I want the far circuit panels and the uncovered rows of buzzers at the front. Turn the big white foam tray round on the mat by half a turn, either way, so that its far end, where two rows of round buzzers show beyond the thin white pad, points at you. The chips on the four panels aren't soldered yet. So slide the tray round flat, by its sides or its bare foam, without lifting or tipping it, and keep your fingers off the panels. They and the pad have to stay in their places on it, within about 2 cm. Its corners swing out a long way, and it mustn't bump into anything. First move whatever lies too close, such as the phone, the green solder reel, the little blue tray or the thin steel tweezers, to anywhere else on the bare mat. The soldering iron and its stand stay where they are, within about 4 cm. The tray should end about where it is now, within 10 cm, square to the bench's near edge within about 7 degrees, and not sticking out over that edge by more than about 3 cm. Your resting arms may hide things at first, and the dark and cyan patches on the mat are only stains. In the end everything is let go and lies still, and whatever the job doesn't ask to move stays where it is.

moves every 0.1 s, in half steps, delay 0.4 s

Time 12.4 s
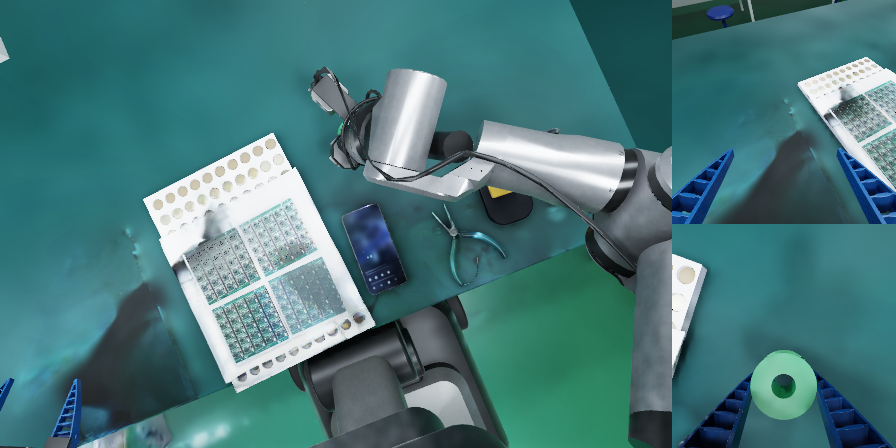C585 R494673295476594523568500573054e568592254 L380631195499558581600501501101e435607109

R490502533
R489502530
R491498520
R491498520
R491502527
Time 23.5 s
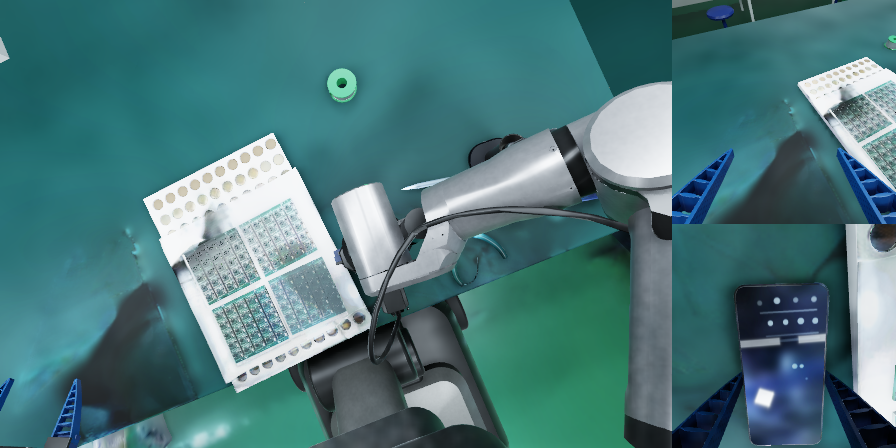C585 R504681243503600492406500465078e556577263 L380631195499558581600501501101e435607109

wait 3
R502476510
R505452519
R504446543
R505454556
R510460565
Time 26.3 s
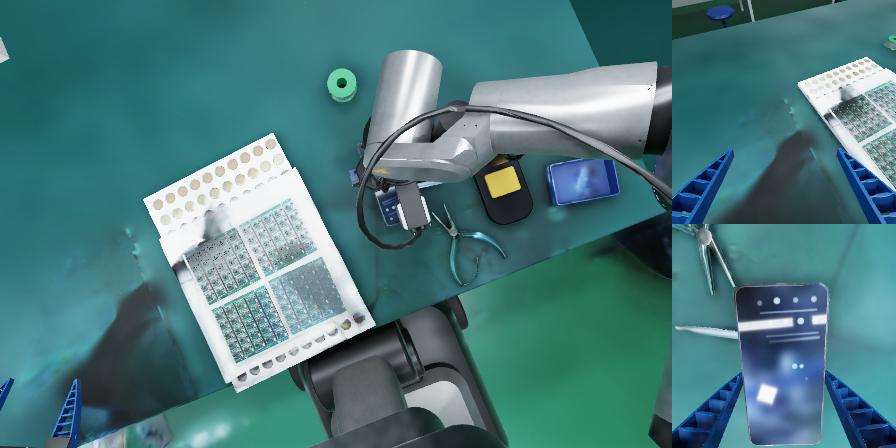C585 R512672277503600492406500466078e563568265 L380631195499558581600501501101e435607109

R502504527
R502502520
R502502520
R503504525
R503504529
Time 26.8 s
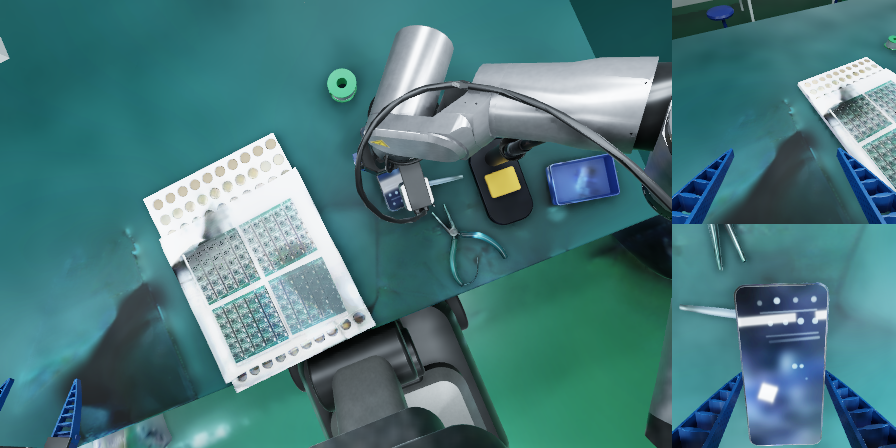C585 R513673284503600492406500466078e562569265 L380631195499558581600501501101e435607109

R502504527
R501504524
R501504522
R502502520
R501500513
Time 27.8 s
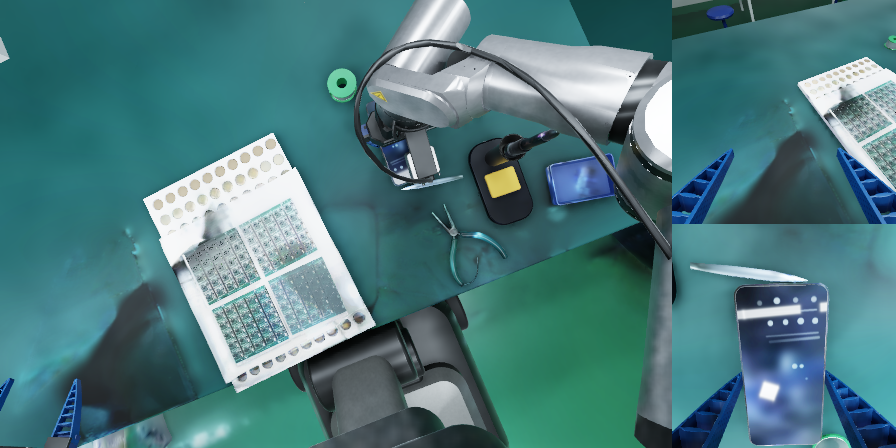C585 R515675294503600492406500466078e558572265 L380631195499558581600501501101e435607109

R497508507
R497506507
R497504507
R497504507
R498506506
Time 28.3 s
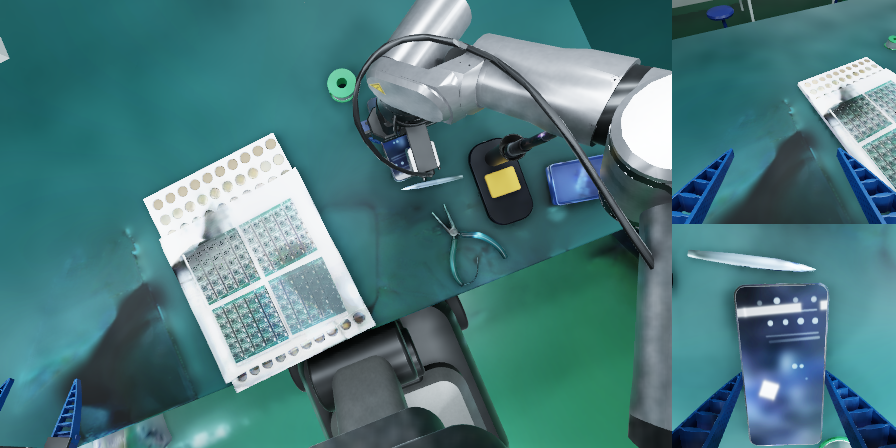C585 R516678297503600492406500466078e556574264 L380631195499558581600501501101e435607109

R498506506
R497506507
R495504507
R498504506
R498504506
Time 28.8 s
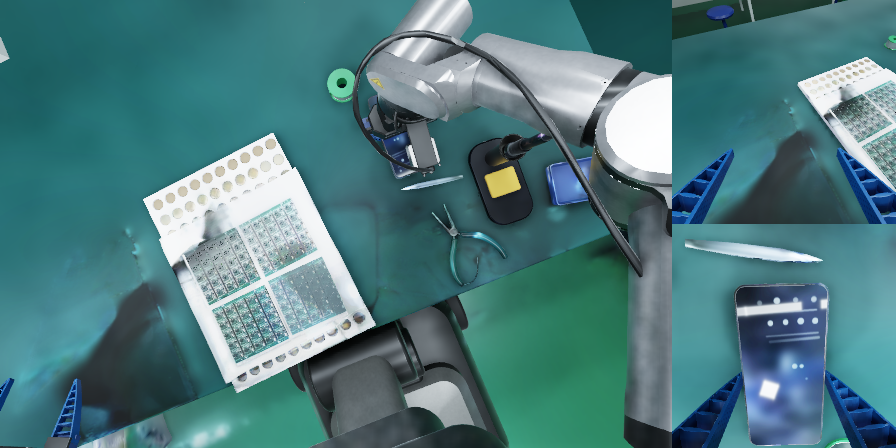C585 R516680298503600492406500466078e555576264 L380631195499558581600501501101e435607109

R497506507
R496504505
R495500502
R496500500
R496500500
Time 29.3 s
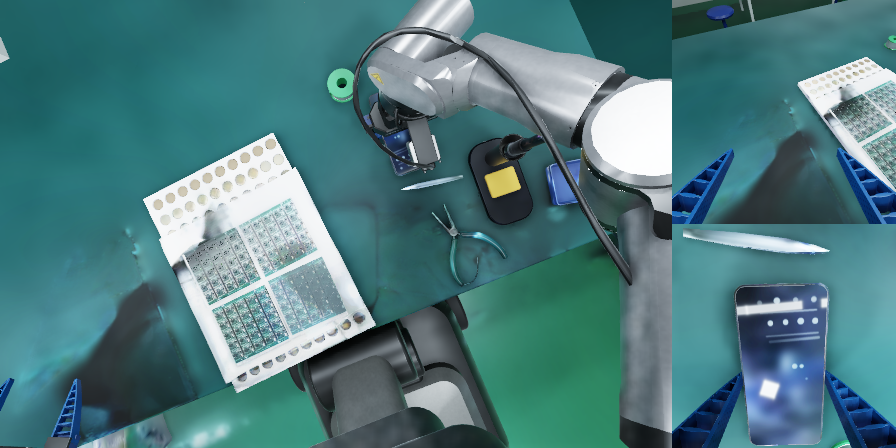C585 R517681300503600492406500466078e553577264 L380631195499558581600501501101e435607109

R496500500
R496500500
R496500500
R496500500
R496500500
R496500500502498501518
R496500500502498501518
R500500500500500500513
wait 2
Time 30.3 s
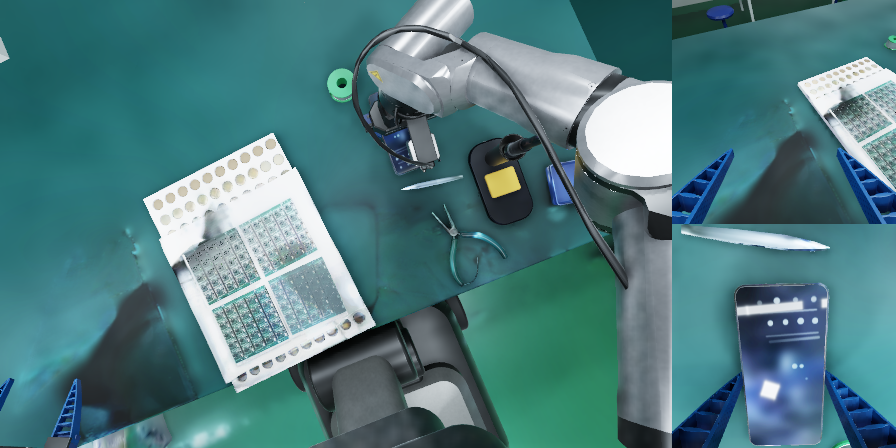C585 R516681300503600492406500466081e553577264 L380631195499558581600501501101e435607109

hold
hold
hold
hold
R500470500
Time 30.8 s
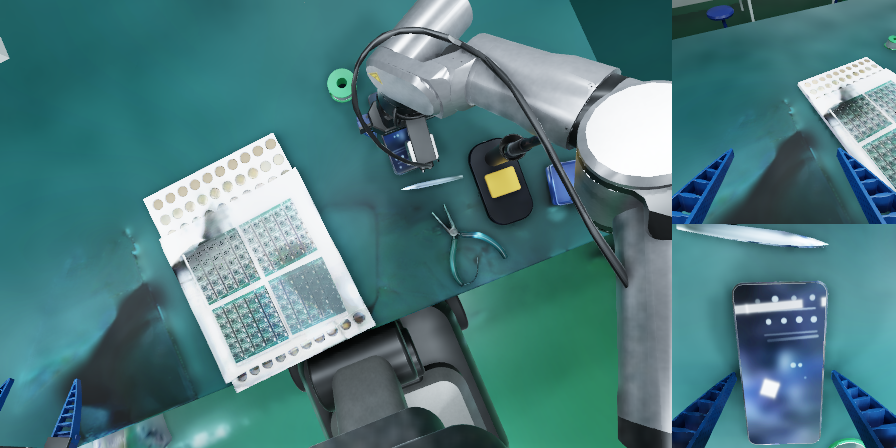C585 R516681300503600492406500466094e554575264 L380631195499558581600501501101e435607109

R500440500
R498422506
R497422503
R497454503
R497484503
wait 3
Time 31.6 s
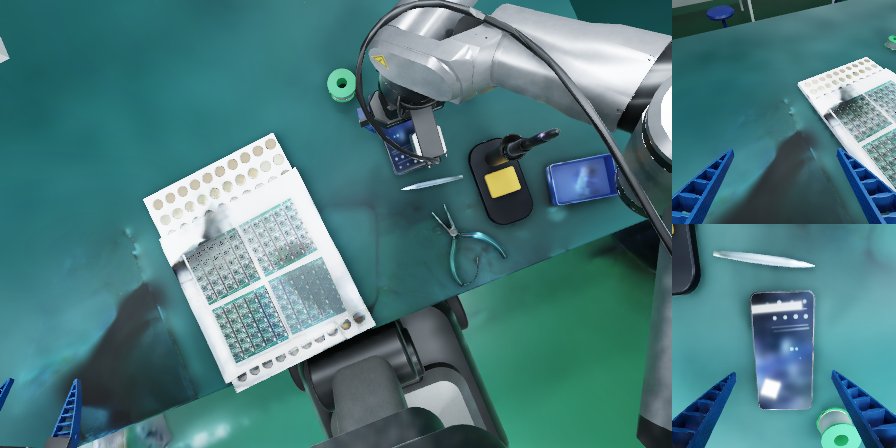C585 R516666300503600492406500466094e558568265 L380631195499558581600501501101e434606109

hold
R490492498497514501500 L500500500496508500500
R478486495495526502500 L500500500489516500500
R478488500497522503500 L502500501491516501500e455456477
R479488498498522504500 L502500501491516501500e455446472
R478486495498530506500 L502506494487518501500
R479486498498522506500 L501502498488514502500
R479488498497522503500 L502502501490514502500e460452487
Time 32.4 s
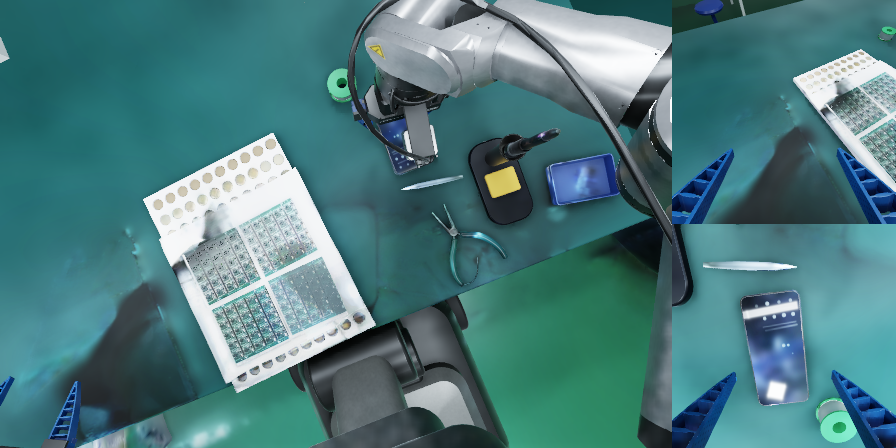C585 R513664299500599489402498478094e558567266 L380631196505561579600502493101e429603108

R476486496497530503500 L502502501488518502500e453440487
R477488497498522504500 L502504494488514502500
R479486498498522506500 L502502496490514502500
R477484497498530506500 L502502496488518502500e458448502
R481488499500522504500e504484502 L500500500490516502500e461442499
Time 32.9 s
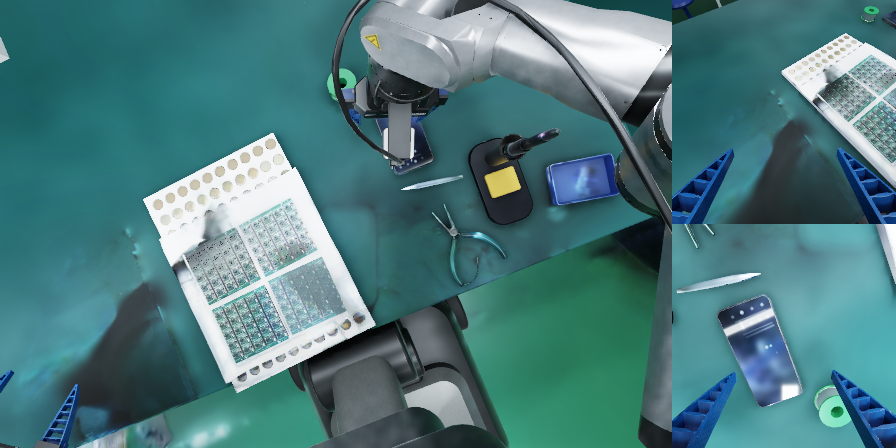C585 R508661298495599487400495504094e558566266 L380631195515569571598502478101e418592104

R480488496500522504500 L500504496488514503500
R480486496498528504500 L502504496488518503500
R482488497498522506500 L502500501492516503500
R482488497500522504500 L502500501492514503500e473452508
R480486496500526504500 L501502498492516503500e468442508
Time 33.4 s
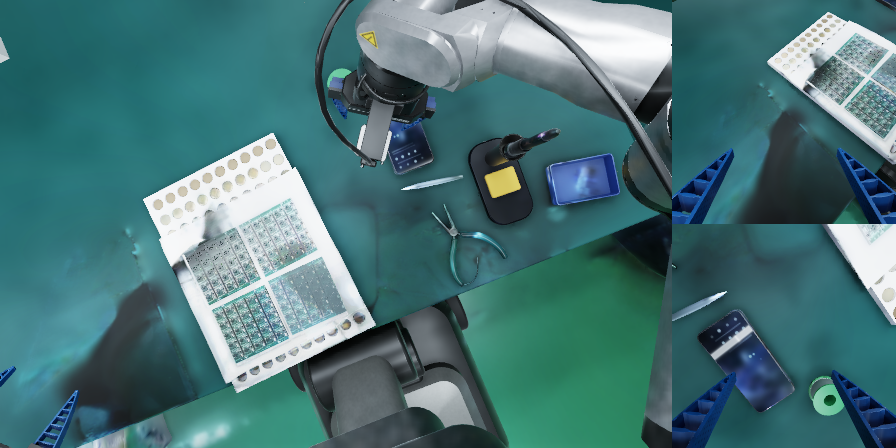C585 R503658297487598488405491529094e559564266 L381632194522576560593502464101e408579105

R480488496500520504500 L500504496490514504500
R483490499500520504500 L499504497490512504500
R483490499500520504500 L501502498492512503500
R486490498500518504500 L499500497494512504500
R489492500501516503500 L500500500494512504500e482460512
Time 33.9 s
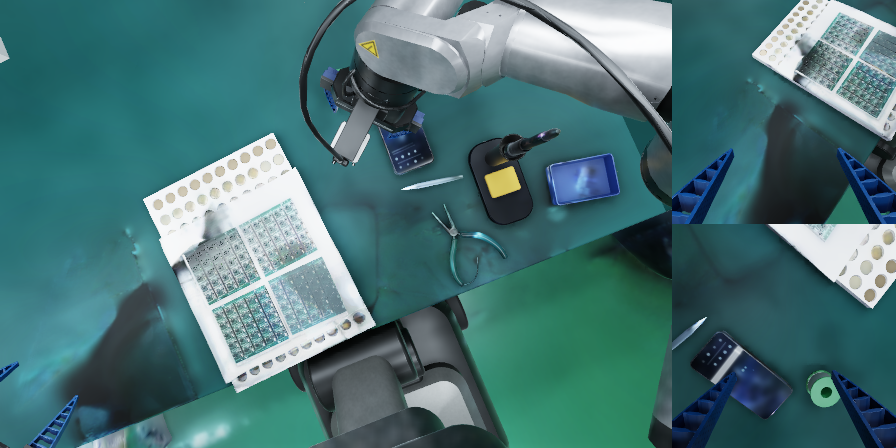C585 R498655295481598490414488549094e560562266 L381632195527581551587502451101e401571108

R490492498501514503500 L500500500494510504500e482456512
R490492498501512503500 L500504496492508503500
R491494501501512503500 L500502496495508502500
R491494501502512501500 L500500500497508503500
R492494499502510501500 L502500501497506503500
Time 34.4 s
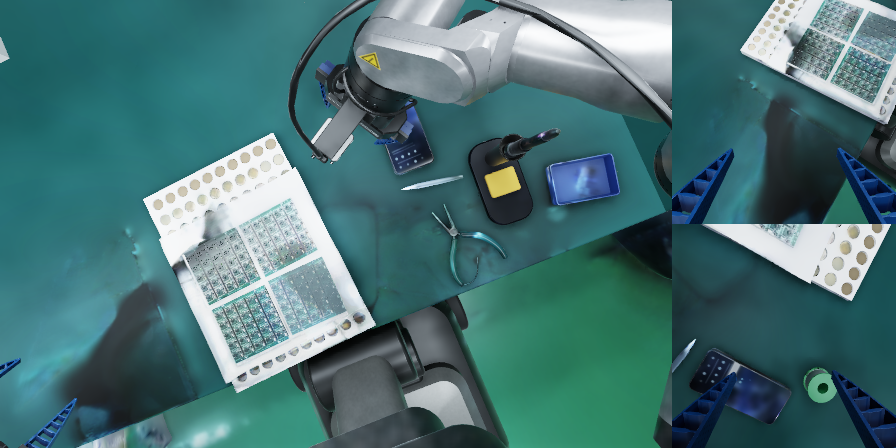C585 R494653294476597493423485562094e562560266 L381632194529585544582502443101e397565111

R492494499501508503500 L500500500497506503500e492472510
R495498502501506503500 L501500498497506501500e492472510
R497498503502506501500 L499502497497504501500
R496496500500508500500 L498502499497504503500
R494496500499508502500 L500502500497506503500
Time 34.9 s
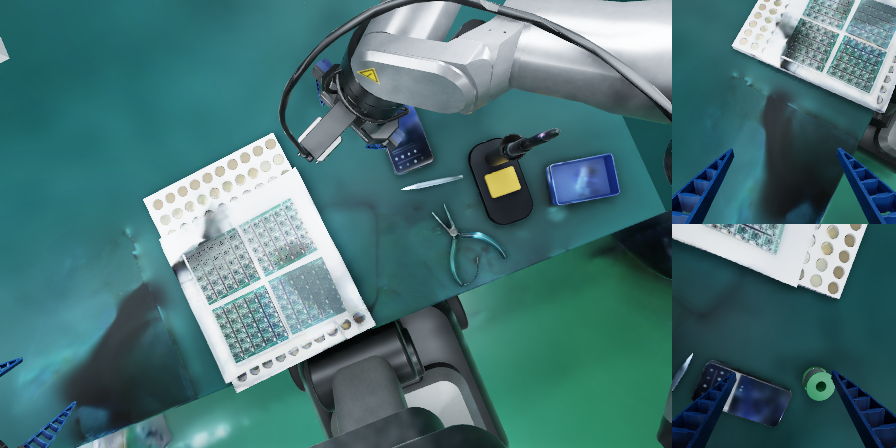C585 R492651294474597496429484569094e562559266 L381632194529587540579502438101e395561113

R494496500501508503500 L500500500497506503500
R494496500502508501500 L501500498497506501500
R494496500502506501500 L501500498497506501500
R493496501502506501500 L500500500497504503500e494478508
R494496500501508503500 L500500500497506503500e494476508
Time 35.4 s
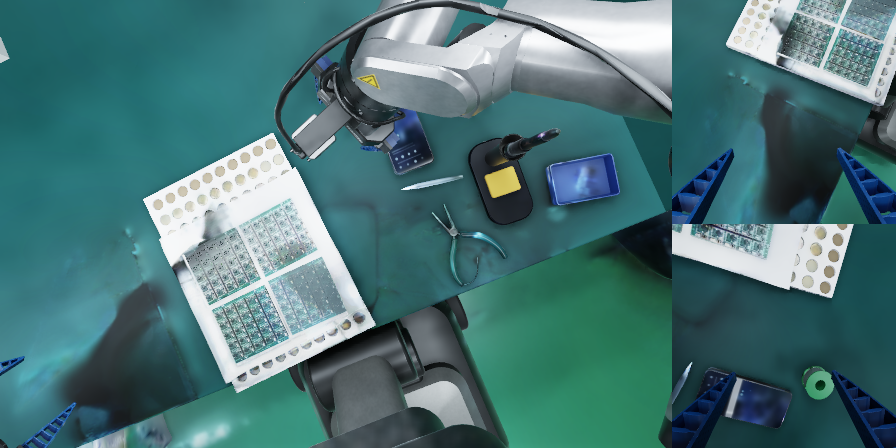C585 R491651294473596498435483574094e563558266 L381632194529588537576501435101e394557115

R494496500501508503500 L501500498497506501500
R496498500
hold
hold
hold
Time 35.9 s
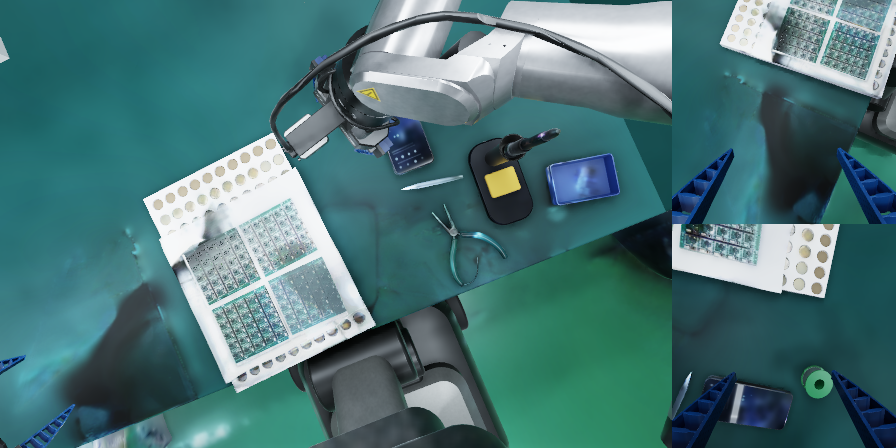C585 R489649293471596500441482579094e563558266 L381632194530590533573501431101e393554117

hold
R491508501500504500500e491506501
R468526499503510499500e470524505
R436550493503516499500e446546503
R412562478501520503500e430562501
R405564469500522506500e429564494
R417554465499518508500e439556490
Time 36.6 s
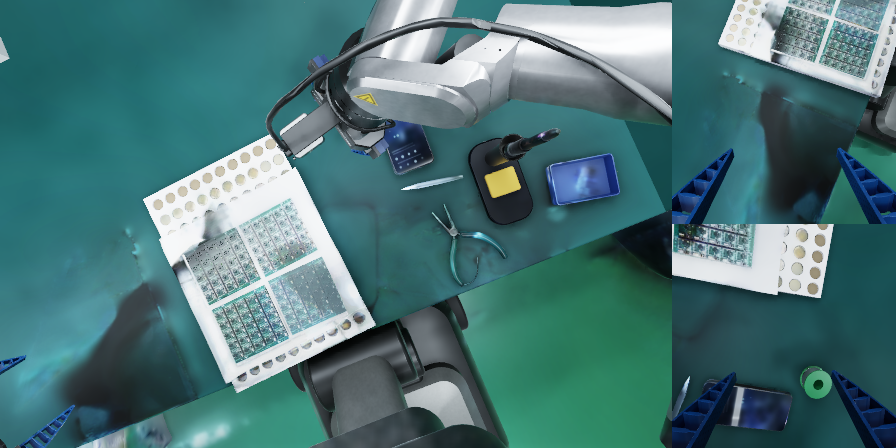C585 R485653294472596504446481582094e558562266 L381632194530590533573501431101e393554117

R446536473498512506500e461538490
R477516488e483518495
R494504498
hold
hold
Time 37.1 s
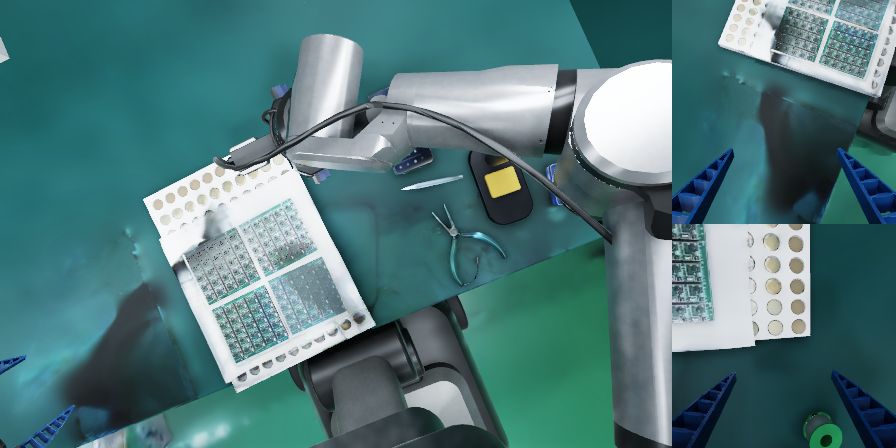C585 R466665288469595508459479589094e547571265 L381632194530590533573501431101e393554117

hold
L502504501e500502500
L506514500497502501500e499508502
L512528503495502502500e496516505
L520540504496502500500e494526508
L528548510494504500500e493532512
L536556513491506501500e490538519
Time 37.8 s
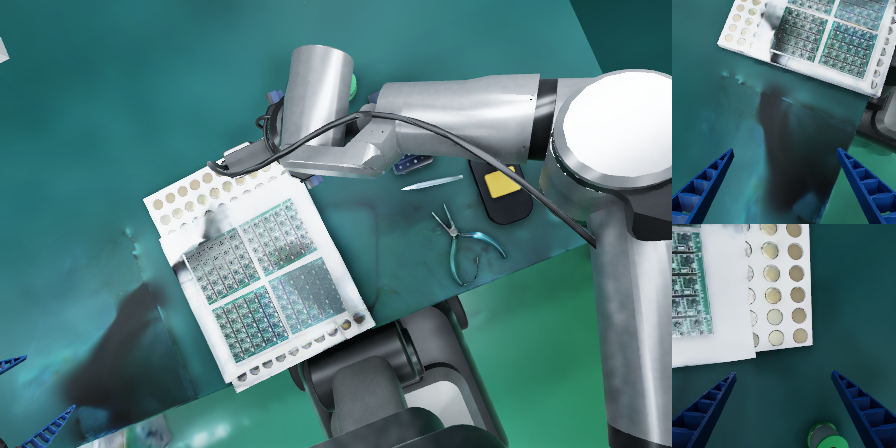C585 R466665288469595508460479589094e545573265 L382634194530590531572500431101e392556118

L542558520493510501500e487542525
L546558524494512504500e488542529
L550556532496514505500e487542536
L554552536496518505500e487540542
L554548538497518507500e487538547
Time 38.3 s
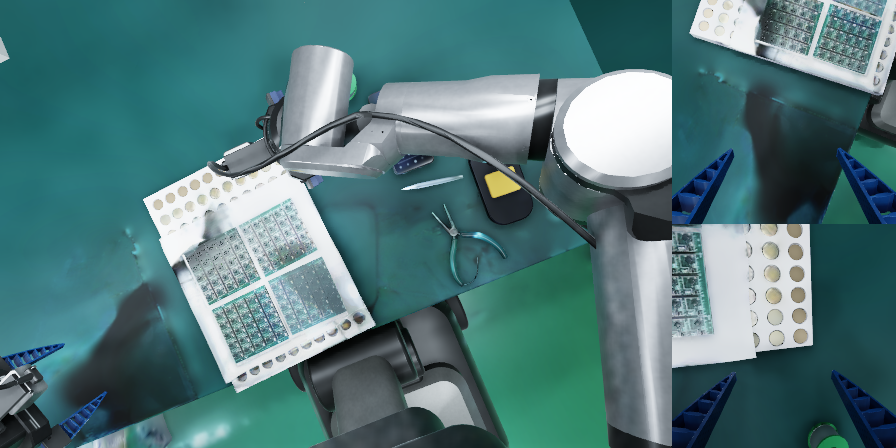C585 R466665288469595508460479589094e545573265 L388646196530592524569496428101e390563122

L551542539498520510500e488532549
L549536538501520509500e488526549
L545528536501518509500e491522548
L539522532501516509500e493518543
L531516528503516508500e493512536
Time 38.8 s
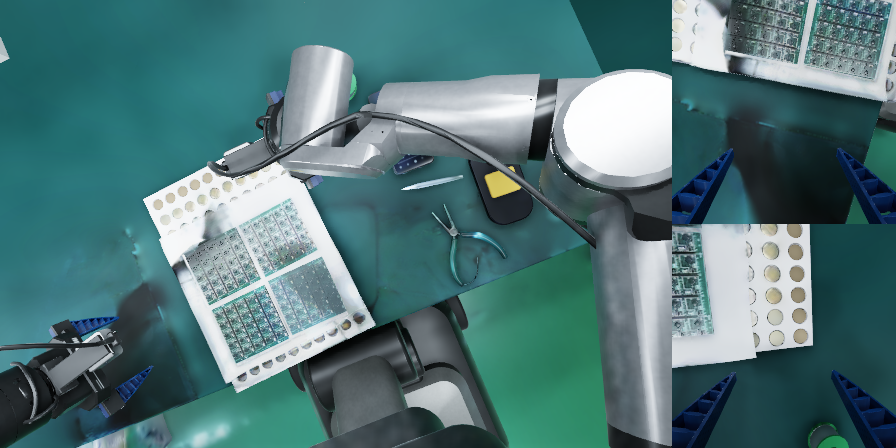C585 R466665288469595508460479589094e545573265 L400660203526595515559496419101e387572132

L524510521502512505500e495508526
L515506515501506503500e497506518
L508502508e499504508
hold
hold
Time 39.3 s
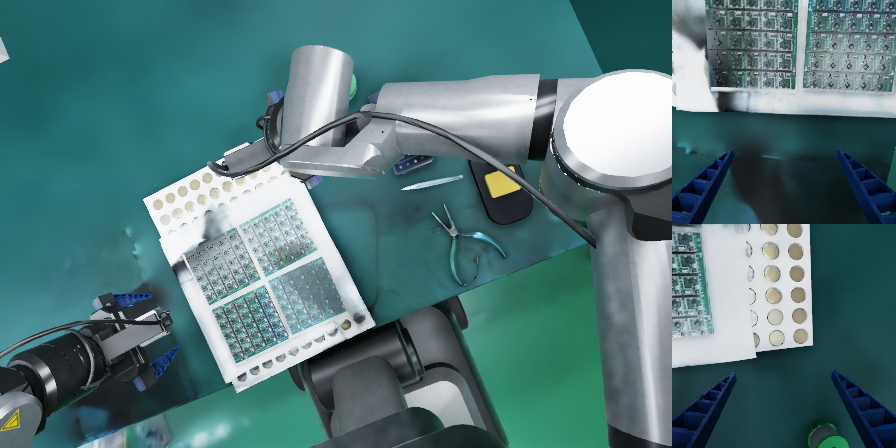C585 R466665288469595508460479589094e545573265 L409665210521597512547501412101e385576141

hold
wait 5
R501512503502500501460 L497512501500500500460
R501524503502500501460 L497524501500502500460
R502532501502500501460 L497530501500502500460
R499532502502500501460 L497530503500500500460
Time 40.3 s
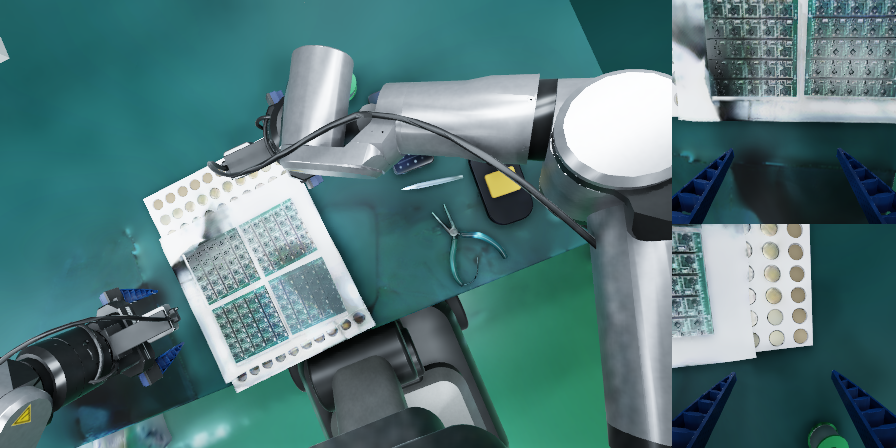C585 R466665288469595509460479589088e545574264 L410666211521597512546501411094e385577143

R501532503502502501460 L497530503500500500460
R499522502500502500464 L499520502500500500460
R500524500500500500480 L499520502500500500475
R500526500 L497526503500500500493
R503532499 L497530501
